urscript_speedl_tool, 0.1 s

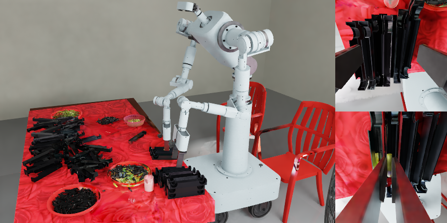R -6 900 1784, 0 100 0, -1 0 100, 6. L 48 804 1453, -14 99 -3, -22 0 98, 88. Camera 964, 0 34 94, 100 0 0

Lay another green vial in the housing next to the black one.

speedl(in_tool([-0.005, -0.006, 0.016, 0.00, -0.03, 0.01]), a=5) # right
rq_move(248) # right
speedl(in_tool([0.000, 0.000, 0.000, 0.00, 0.00, 0.00]), a=5) # left
rq_move(2) # left
